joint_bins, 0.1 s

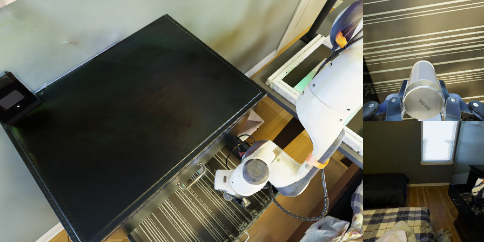R joints 1 38 -1 -117 -1 156 8, 585 6 -338, 0 -1 -100, -13 -99 1, 44. Camera 831 -2 616, -29 -34 -89, -75 66 -1

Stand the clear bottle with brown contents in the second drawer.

128 128 128 128 128 128 128 201
